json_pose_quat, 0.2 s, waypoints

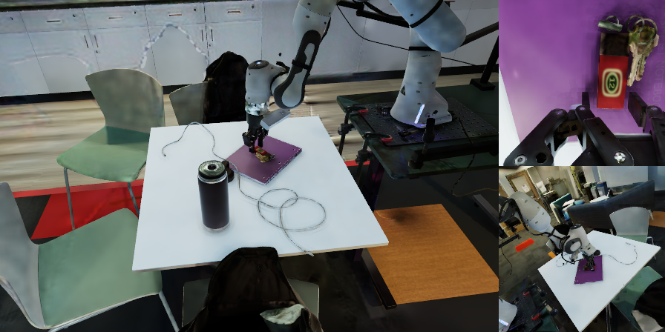R 588 -45 28, 0 0 -100, 77 64 0, 48. Camera 813 1122 860, -13 -78 -61, -99 17 0
{"arm": {"position": [0.588, -0.045, 0.028], "rotation": [0.000, -0.425, -0.905, 0.001], "gripper": 0.048}}

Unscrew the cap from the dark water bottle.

{"arm": {"position": [0.590, -0.037, 0.059], "rotation": [-0.001, -0.427, -0.904, 0.001], "gripper": 0.058}}
